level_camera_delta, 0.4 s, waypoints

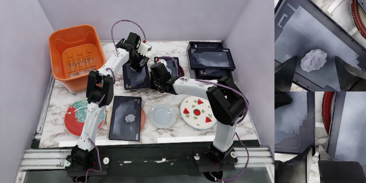R 86 805 506, -24 70 67, 97 21 12, 14. L -2 800 623, 36 86 37, 72 0 -69, 75. Camera 851, 0 87 49, 100 0 0

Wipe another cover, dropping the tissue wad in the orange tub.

R501501499500500499486 L500498501500500500460
